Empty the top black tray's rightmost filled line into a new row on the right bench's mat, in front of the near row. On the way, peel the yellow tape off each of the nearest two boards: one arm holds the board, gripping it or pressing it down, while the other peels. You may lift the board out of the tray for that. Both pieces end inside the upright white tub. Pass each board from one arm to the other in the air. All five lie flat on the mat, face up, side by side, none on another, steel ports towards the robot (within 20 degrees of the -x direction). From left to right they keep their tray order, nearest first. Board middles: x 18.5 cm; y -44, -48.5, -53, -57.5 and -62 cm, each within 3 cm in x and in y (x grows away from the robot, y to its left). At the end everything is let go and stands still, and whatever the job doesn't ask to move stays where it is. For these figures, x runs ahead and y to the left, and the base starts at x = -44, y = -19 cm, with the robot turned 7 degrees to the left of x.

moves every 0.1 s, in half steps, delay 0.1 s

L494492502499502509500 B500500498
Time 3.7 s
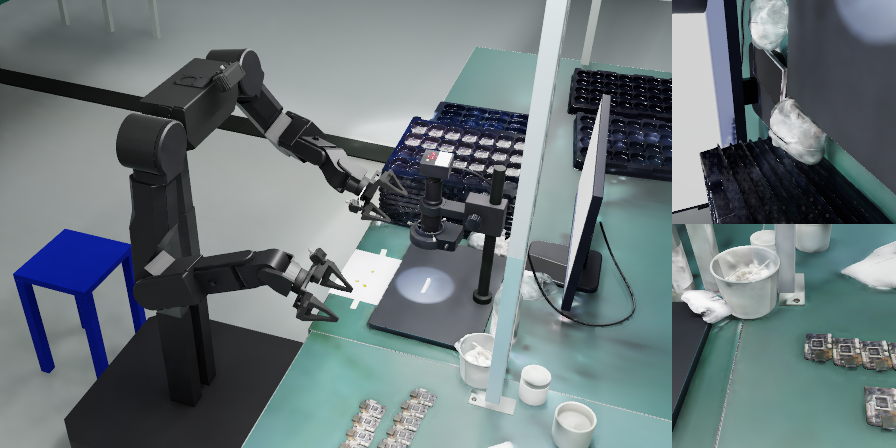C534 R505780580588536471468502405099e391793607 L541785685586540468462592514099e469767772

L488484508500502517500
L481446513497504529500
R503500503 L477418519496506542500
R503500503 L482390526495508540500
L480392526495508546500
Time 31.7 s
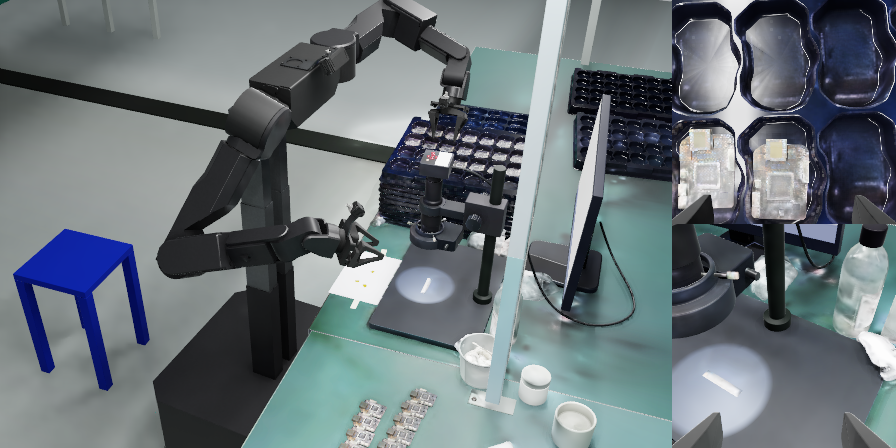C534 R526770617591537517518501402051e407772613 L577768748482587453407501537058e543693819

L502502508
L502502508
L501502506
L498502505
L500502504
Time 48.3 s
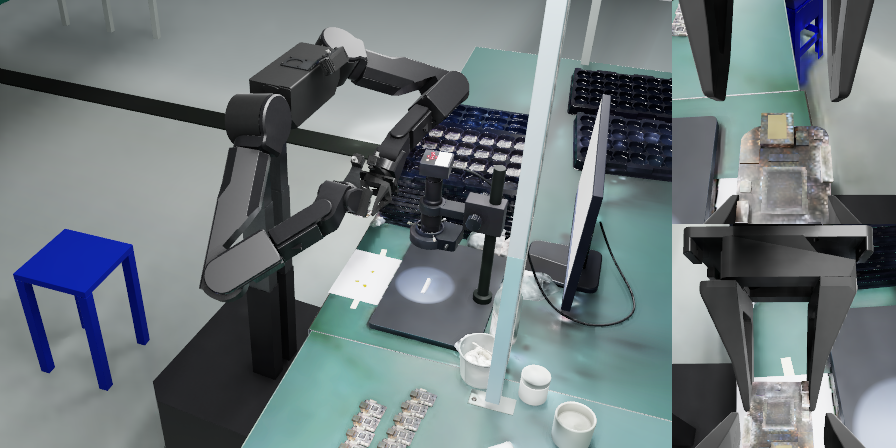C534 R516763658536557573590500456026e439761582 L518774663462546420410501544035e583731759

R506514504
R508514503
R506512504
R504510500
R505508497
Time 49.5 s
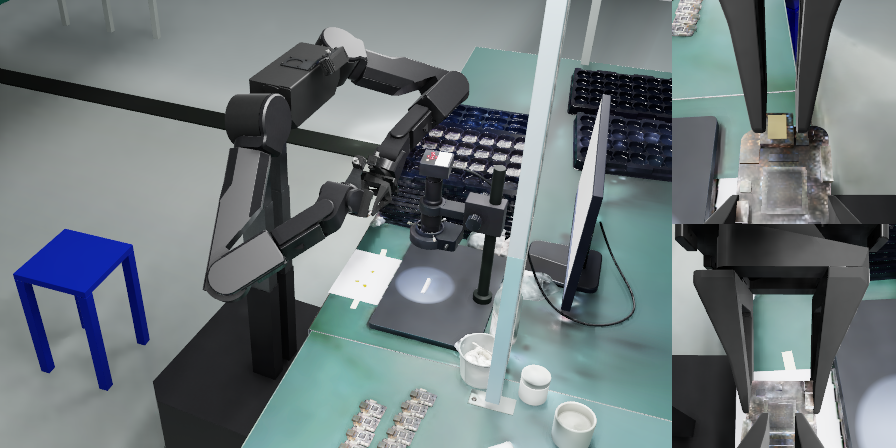C534 R517765660536559572590499456011e441762582 L518774663462546420410501544035e583731759

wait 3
R500504496499502503500
R501508493497504504500
R501510493495504504500
R500512491494504505500
R498510492494502505500
R498508492493502503500
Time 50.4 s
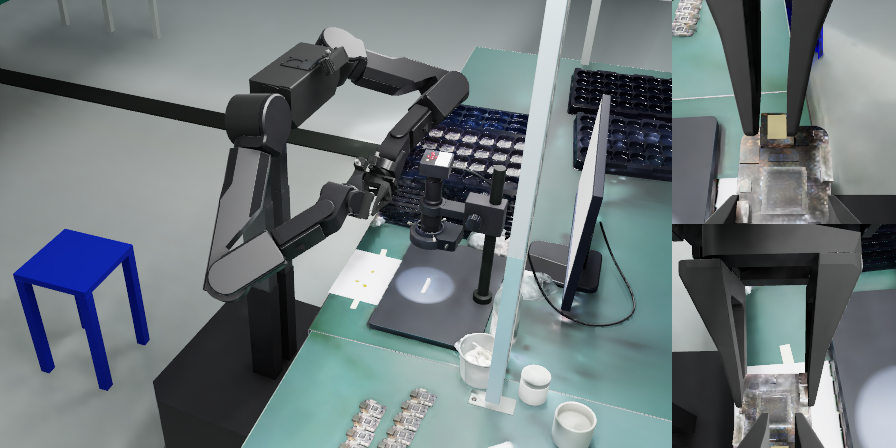C534 R517767659535561570589501454011e441762582 L518774663462546420410501544035e583731759

R497508493495500503500
R496506491495500503500
R496508491493500503500
R497506490493500503500
R498504492
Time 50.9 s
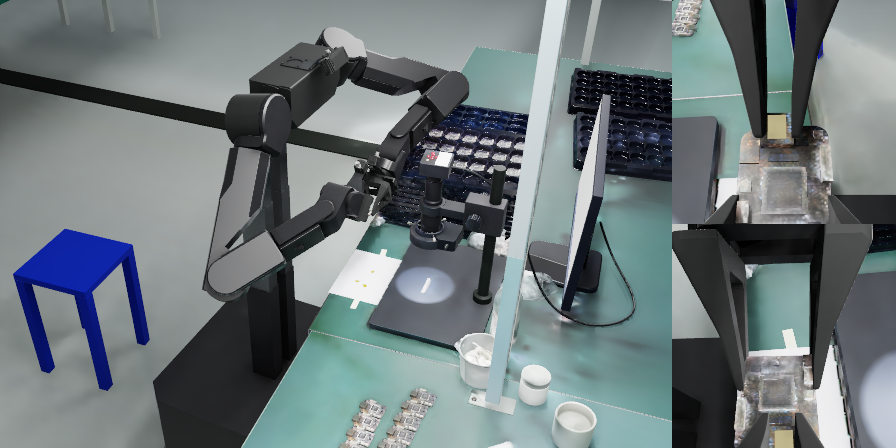C534 R516769658533565568589502454011e440762582 L518775663462546420410501544035e583731759

R499504489494500501500
R500500500500500500500
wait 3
R501502497
R501502497498502501500
R502502495498502501489
R501502497498500501489
R501502497498500501494
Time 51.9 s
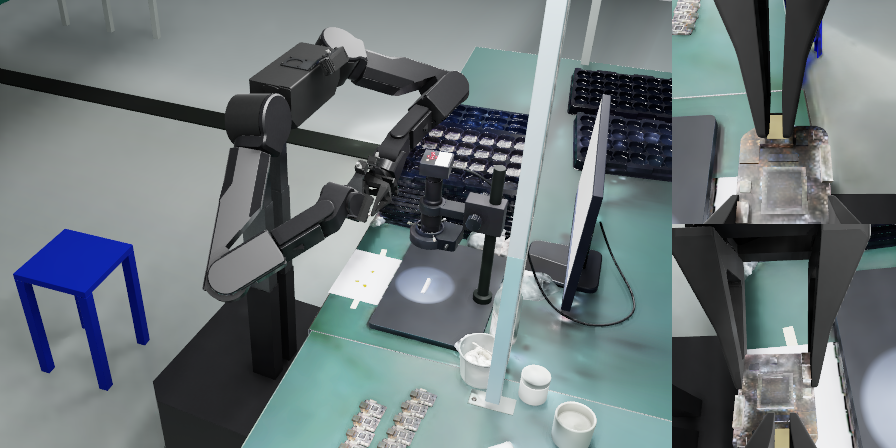C534 R516770658533566568589503454006e441762582 L518775663461546420410500544035e583731759

R501502497498500501494
R501500497500500500494
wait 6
R501500497
R499498498
R500492500
R500488500
R500482500
R497476504
R496470502
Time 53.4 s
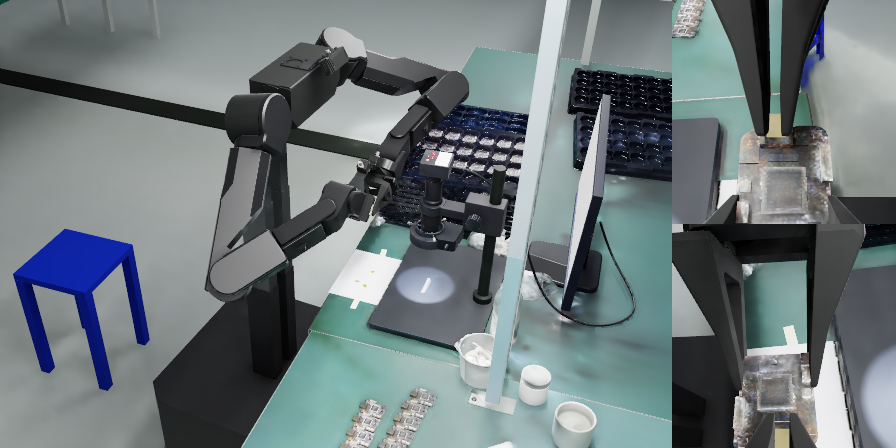C534 R517768657532566568588505453006e442761581 L518774662462546420410501543035e583731759

R494466501 L499504503
R495466494500504496494e499470476
R495468485500508496494e488464475
R493482459496518500494
R500490449498530501494
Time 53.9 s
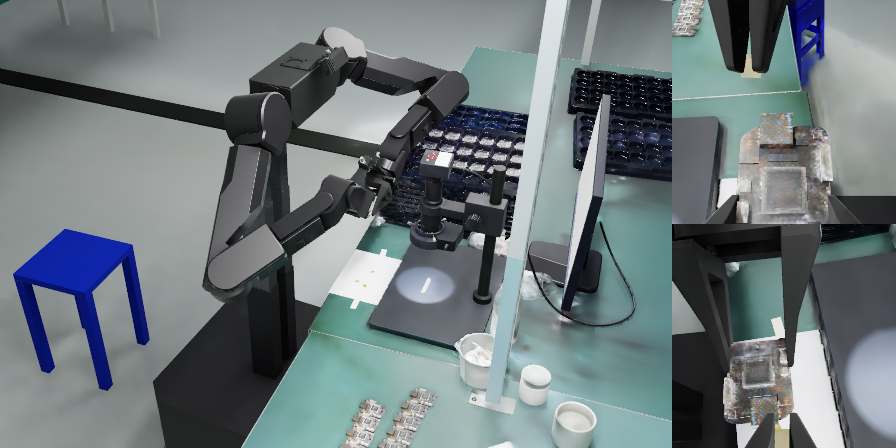C534 R518764651536569563584504447006e440754576 L518775663462546420410501543035e583731759

R502508430497542504494
R499522425498546505494
R501524420499546507494
R504524416497548508495
R514528413497550508494
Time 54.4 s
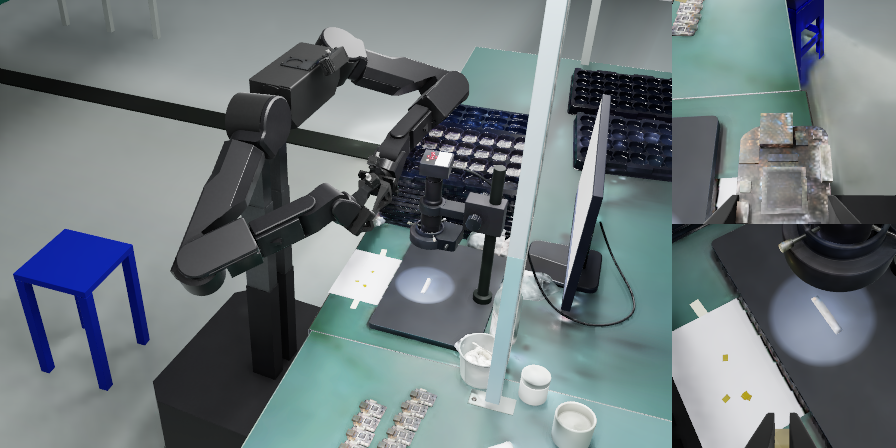C534 R521766631555572542557504418006e427747575 L518775663462546420410501543035e583731759

R520532417499548507494e477522522
R539538419499546507495e505546524
R553542426503544505495
R577546430504540503495
R593542426499540503495
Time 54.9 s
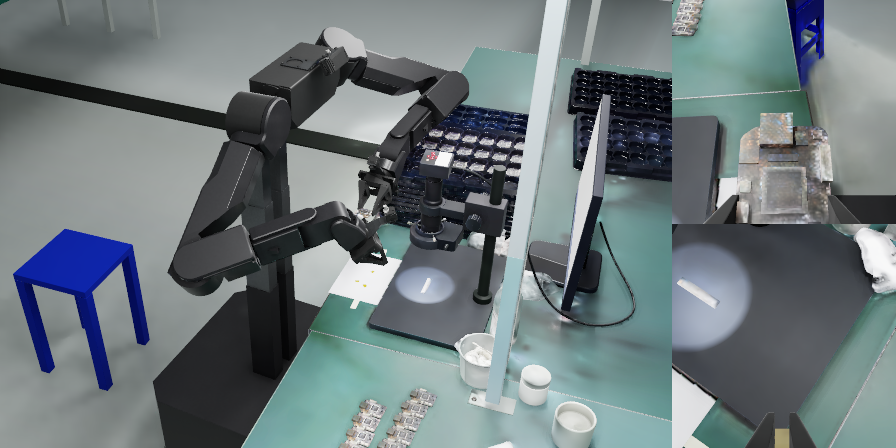C534 R530774607562577513517503402006e427751579 L518775663462546420410501543035e583731759

R601546429502538504495
R601550433504536503495
R600552427500538504495
R601554429501538506495
R592548442503532505495
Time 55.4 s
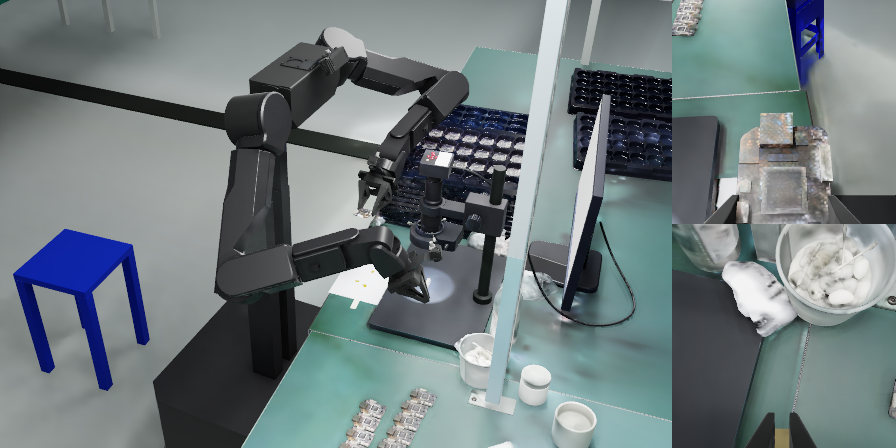C534 R553784585560579488482499402006e447763582 L518775663462546420410501543035e583731759

R580544450503528505495
R553532468502520504495
R539522484503512501495
R522512500
R513506509
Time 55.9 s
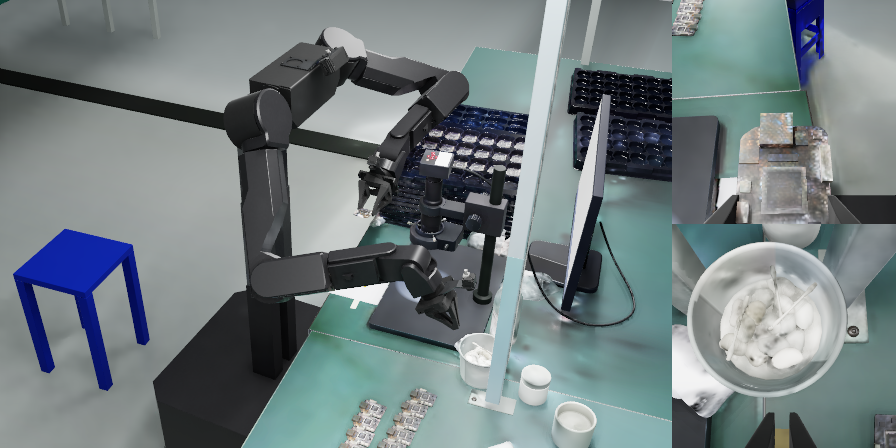C534 R566792574554581478463499407006e464766585 L518775663462546420410501543035e583731759

R510500515
R510498515
R510498515
R510498515
R509498514
R504496509
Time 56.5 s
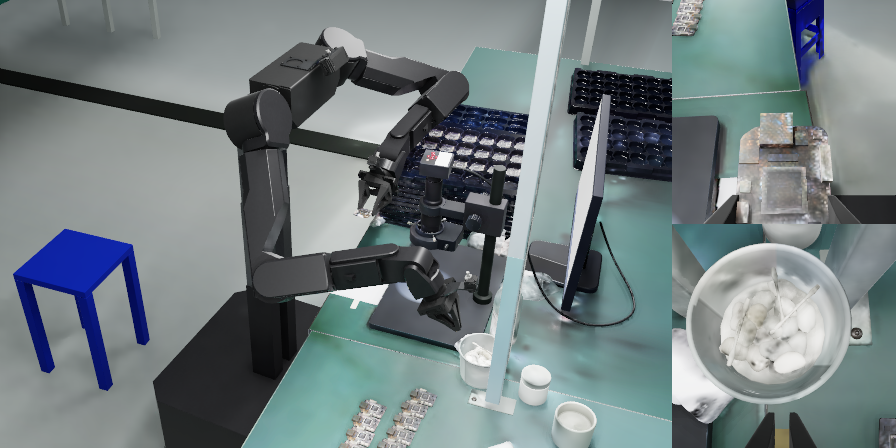C534 R567792574554582478463499407006e465766585 L518775663462546420410501543035e583731759

R502496504
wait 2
R512502501
R520508499
R538520495
R545536487
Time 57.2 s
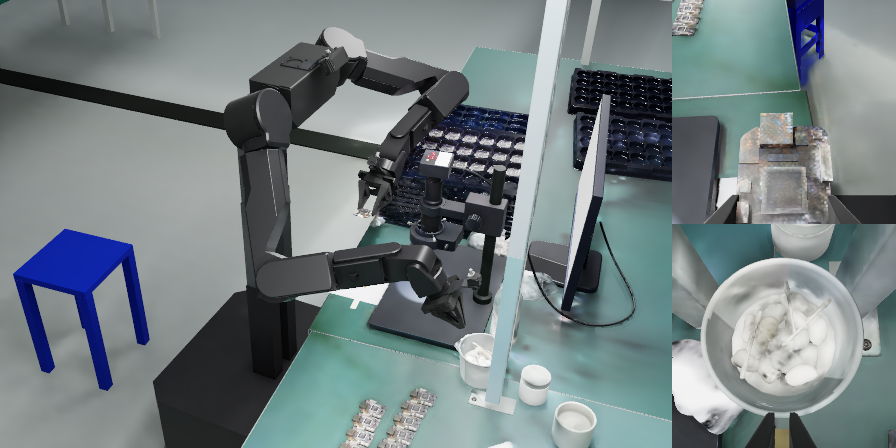C534 R571792575556580478463500407006e467767586 L518775663462546420410501543035e583731759

R545550483
R541558483
R527558483501504506495
R517554485501504506495
R507540488
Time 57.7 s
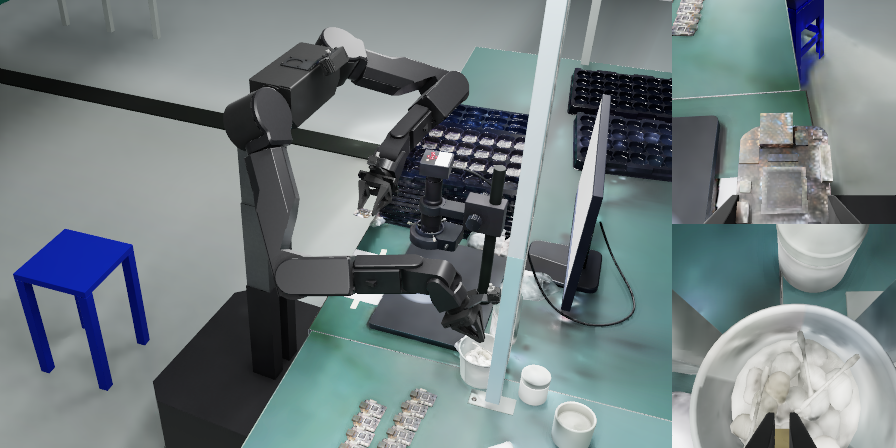C534 R581801573556580478463500407006e477767588 L518775663462546420410501543035e583731759

R502530490
R498518492
R500512496
R499506498501500502515
R499506498501500502515
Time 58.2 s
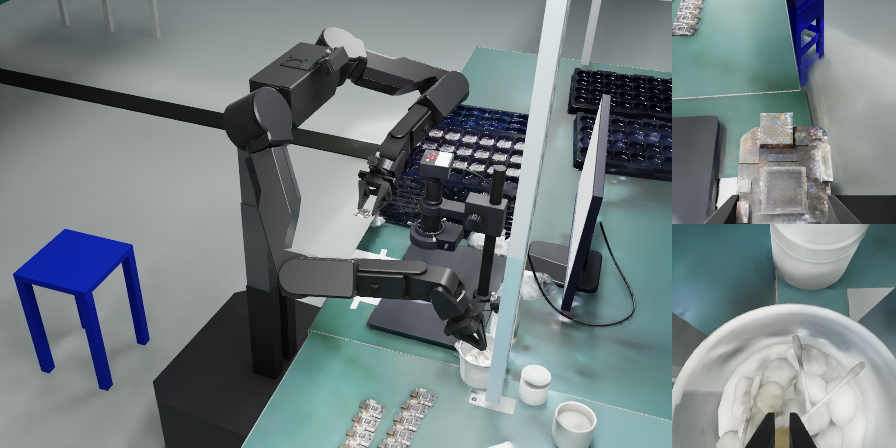C534 R582805572555581477462500407007e478767589 L518775663462546420410501543035e583731759

R499506498501500502512
R499506498
R499506498
R500504500
hold
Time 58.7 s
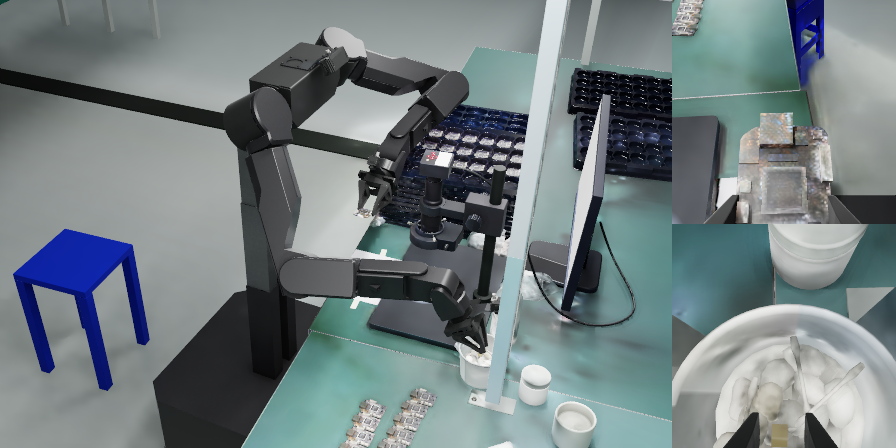C534 R582805571554581477462499407019e479767589 L518775663462546420410501543035e583731759

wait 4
R494492501
R490484503
R478464506
R469446515
R444430518
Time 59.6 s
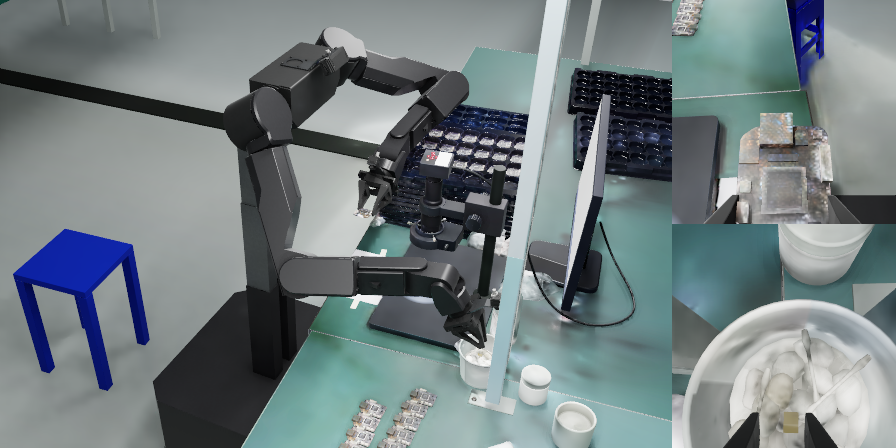C534 R581801574553582478463500407019e477766589 L518775663462546420410501543035e583731759

R419434526
R401440543499490494500
R396440557500480491500
R389448569503468488500
R393450574502460486500
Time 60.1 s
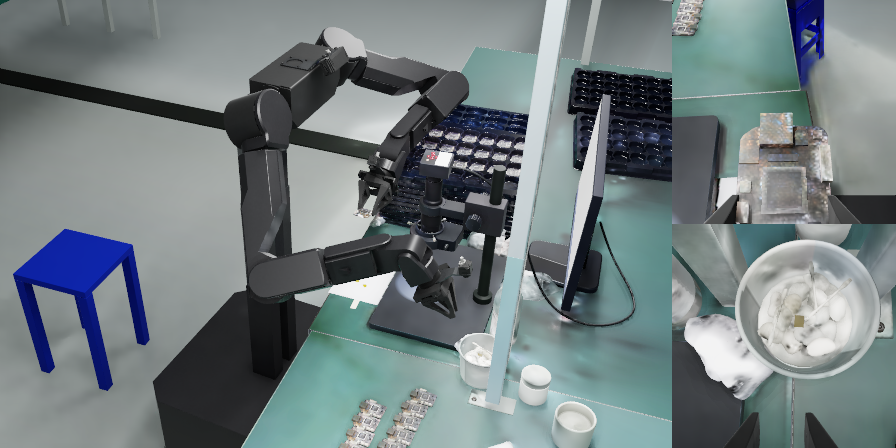C534 R563786583558580485471503404019e459766585 L518775663462546420410501543035e583731759

R392458576501454484509
R397458581505450482509
R393464578504450485513
R395464577501450484509
R400468577502450486513
